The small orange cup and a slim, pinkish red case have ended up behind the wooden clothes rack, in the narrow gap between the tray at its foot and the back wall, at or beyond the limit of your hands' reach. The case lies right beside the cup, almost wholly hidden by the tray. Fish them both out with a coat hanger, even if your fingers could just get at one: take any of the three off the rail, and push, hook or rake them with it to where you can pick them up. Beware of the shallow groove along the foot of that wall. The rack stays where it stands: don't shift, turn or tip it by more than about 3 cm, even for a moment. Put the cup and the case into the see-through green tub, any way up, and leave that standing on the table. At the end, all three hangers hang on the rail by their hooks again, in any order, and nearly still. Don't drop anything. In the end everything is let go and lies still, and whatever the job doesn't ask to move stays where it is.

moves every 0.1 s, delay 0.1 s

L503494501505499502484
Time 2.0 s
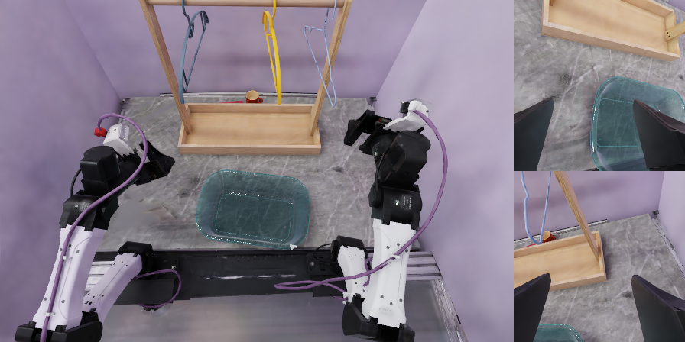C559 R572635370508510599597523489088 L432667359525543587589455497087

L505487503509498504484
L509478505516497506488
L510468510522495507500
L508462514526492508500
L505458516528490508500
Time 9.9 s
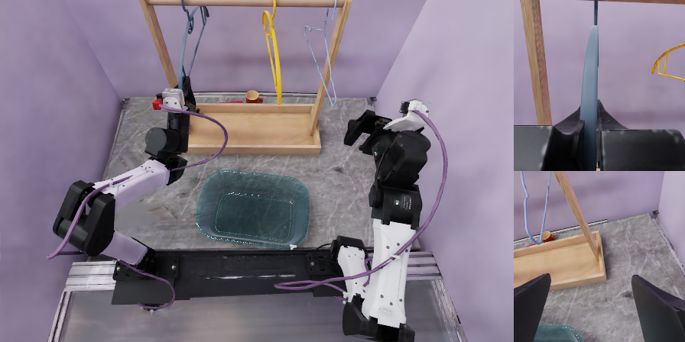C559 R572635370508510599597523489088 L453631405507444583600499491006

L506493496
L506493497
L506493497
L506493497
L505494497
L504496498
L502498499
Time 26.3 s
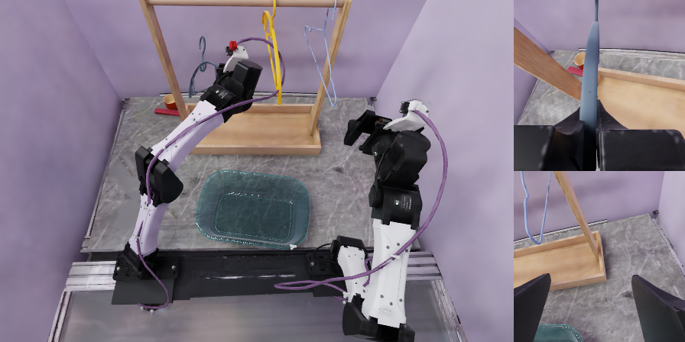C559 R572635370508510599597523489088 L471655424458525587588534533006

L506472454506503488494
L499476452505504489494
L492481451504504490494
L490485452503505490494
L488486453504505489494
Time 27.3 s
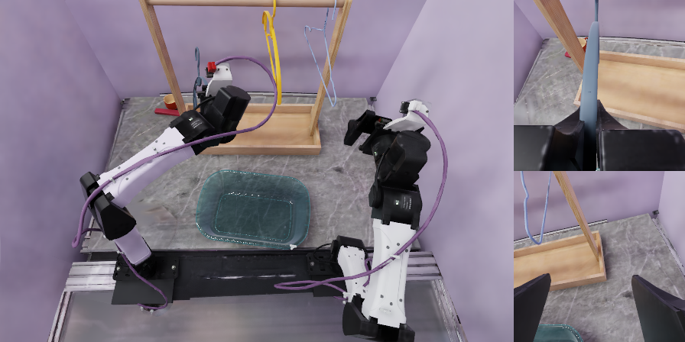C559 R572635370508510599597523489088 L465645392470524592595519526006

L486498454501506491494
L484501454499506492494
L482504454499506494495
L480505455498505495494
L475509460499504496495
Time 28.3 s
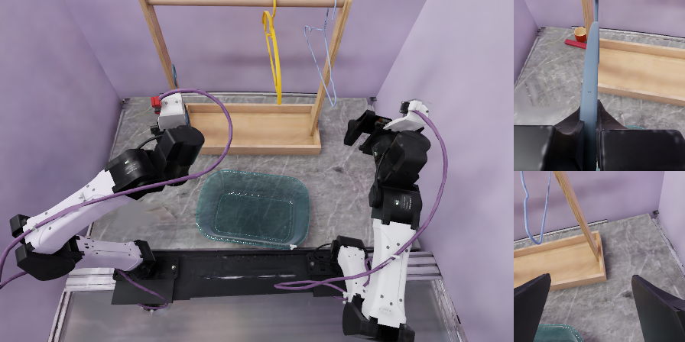C559 R572635370508510599597523489088 L447642366480522595598503520006

L456517496502495499495
L458513501502495499494
L466513509502498499495
L474513515
L483515525500505499495
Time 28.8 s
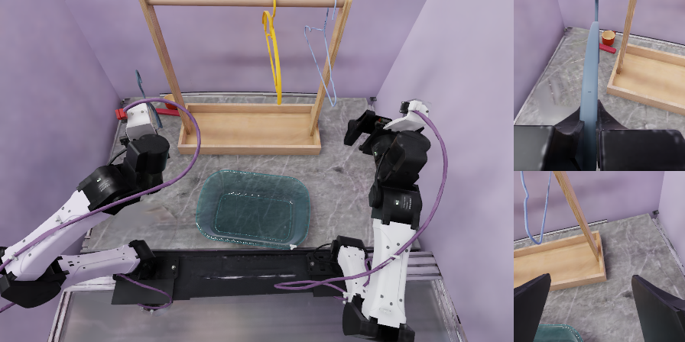C559 R572635370508510599597523489088 L427645365467518592594502534006

L490515532500509499494
L497514539500512498495
L501512543501514498495
L504511547501515498495
L506513549501515498495
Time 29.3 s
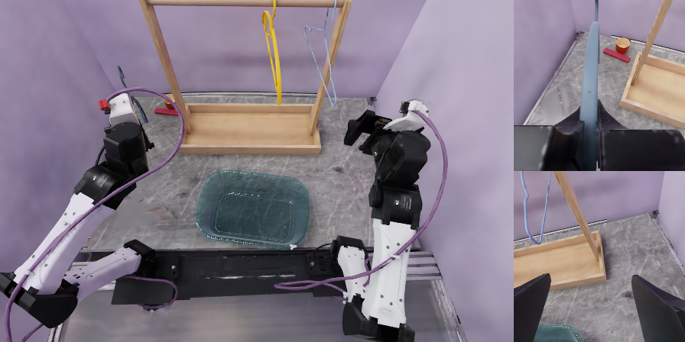C559 R572635370508510599597523489088 L416648377464518592593501536006

L505514549501515498495
L504512547502515498495
L502509545503515497495
L501504545505514497495
L500503546505514497495
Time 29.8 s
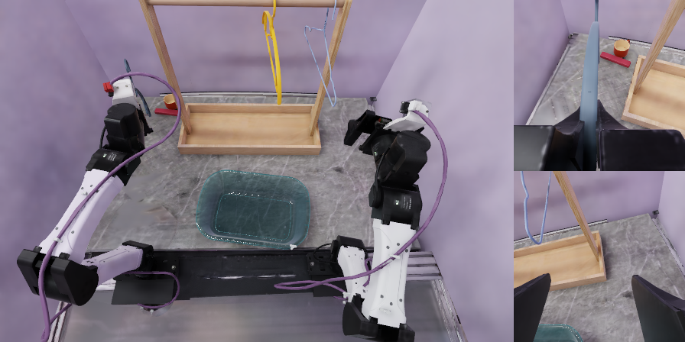C559 R572635370508510599597523489088 L411656394469523592595503531006

L500500547505513497495
L500494547507513497495
L499487547509513497495
L499485544509512498495
L500485540509511498495
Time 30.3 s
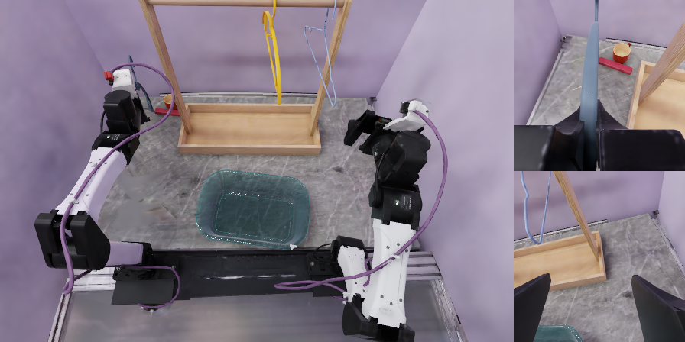C559 R572635370508510599597523489088 L404663411473526593596503527006

L503485533508511498495
L504485528508510498495
L504485523508510498495
L505484520508509498495
L505485517507509498495
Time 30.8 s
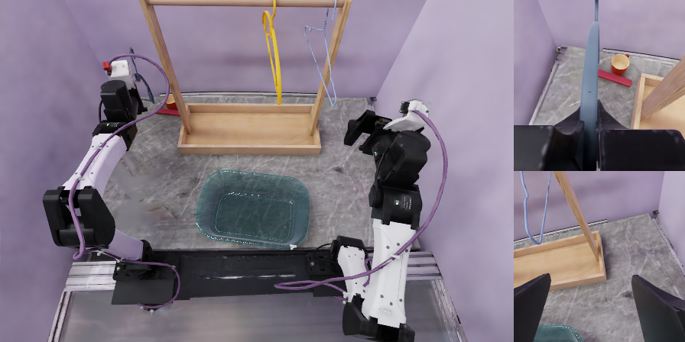C559 R572635370508510599597523489088 L401664421476525594597501524006

L506485515507508499495
L506485514507508499495
L506486513507507499495
L506486513506507499495
L506486512506507499495
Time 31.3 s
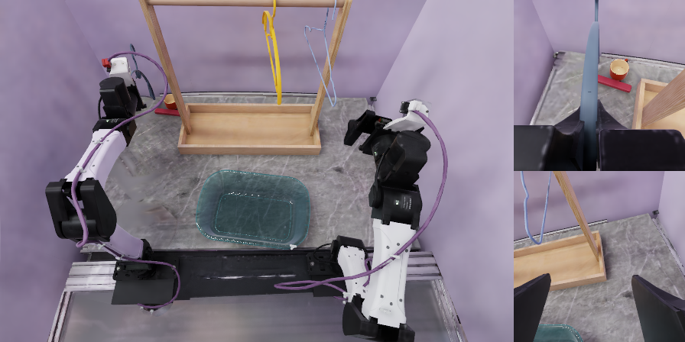C559 R572635370508510599597523489088 L400664424478524594597501523006

L507485509506507499495
L507485506506507498495
L508485504506507498495
L508485504506507498495
L508485504506506498495
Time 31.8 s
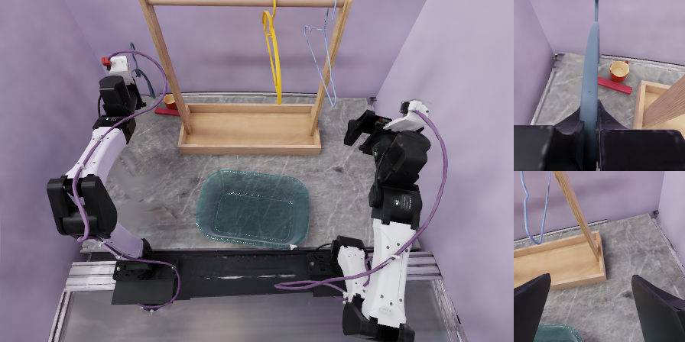C559 R572635370508510599597523489088 L400664426478524595598501522006

L508485504506506499495
L508486504506506499495
L506488502504504499495
L504491501503503499495
L502495499
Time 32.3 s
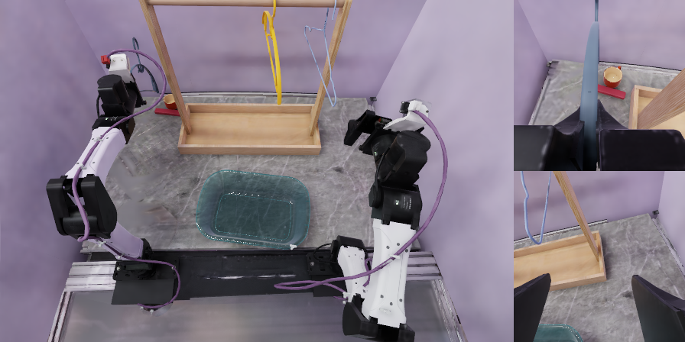C559 R572635370508510599597523489088 L402661427484520597599499517006

L501498499
hold
L499500498
L499500498
L499500498
L499500498
L499500498
L499500498
L499500498
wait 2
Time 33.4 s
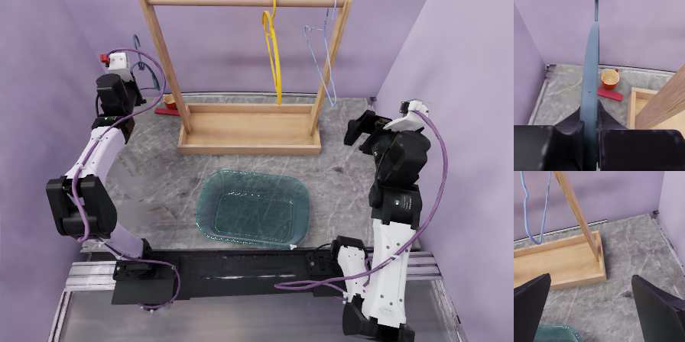C559 R572635370508510599597523489088 L402660427485519597599499516006

L500502499
L500503499
L500504500
L500504500
L499508500498500500495
L499511500497500500495
L498517500496500500495
L498523501494500500495
L499529501493500500495
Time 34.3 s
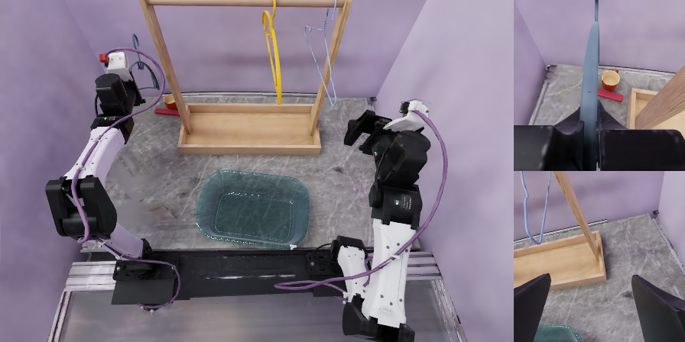C559 R572635370508510599597523489088 L401660427484519597599499516006

L499534502492500500495
L499539502491500500495
L498541503490500500495
L498539499491500500495
L498537495491500500495
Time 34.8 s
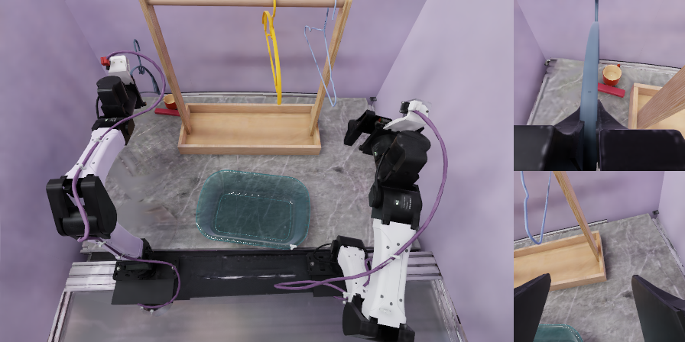C559 R572635370508510599597523489088 L401665427484522596599499517006

L499535489492500500495
L500527487494500500495
L501521484495500500495
L501512482
L501511479
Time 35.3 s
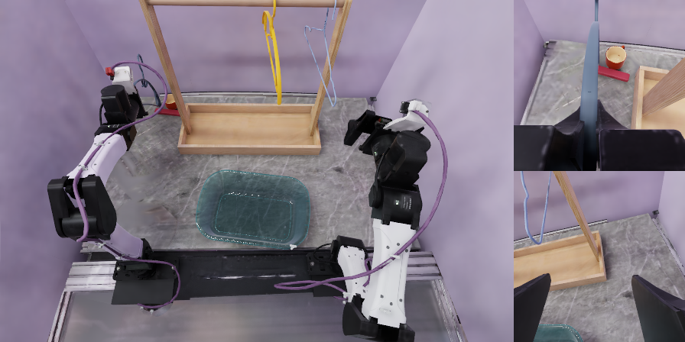C559 R572635370508510599597523489088 L401673422484529594598500517006

L501513478
L502514476497501500495
L503515475
L504516473497501500495
L505516472497501500495
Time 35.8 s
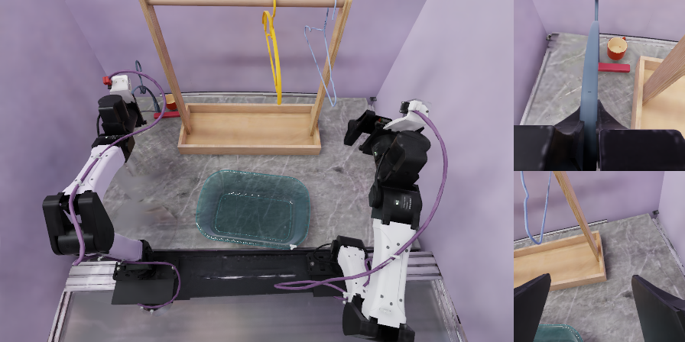C559 R572635370508510599597523489088 L401673413483528594598500518006

L507517471497502500495
L509518470497502500495
L511519469497503500495
L513520469497503500495
L515521471498503501495
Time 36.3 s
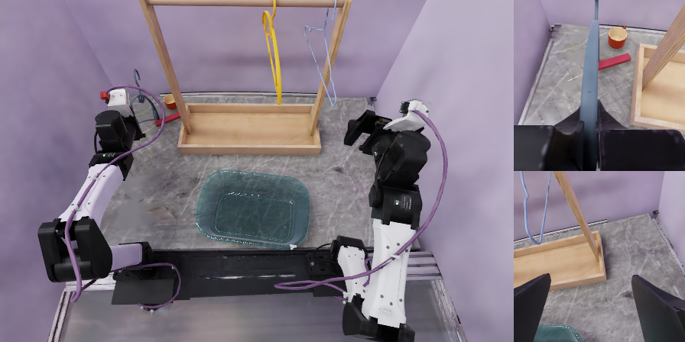C559 R572635370508510599597523489088 L402674400483526595598499518006

L517521474498504501495
L517520481497504501495
L514518486497504500495
L512518489497504501495
L512518489497504501495
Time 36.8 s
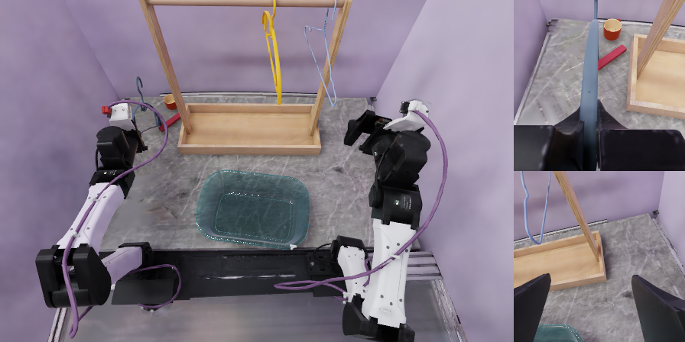C559 R572635370508510599597523489088 L406676392485524596599499515006

L513517490497504501495
L512516493496504501495
L510513498497503501495
L509510501497503501495
L508509503497503501495
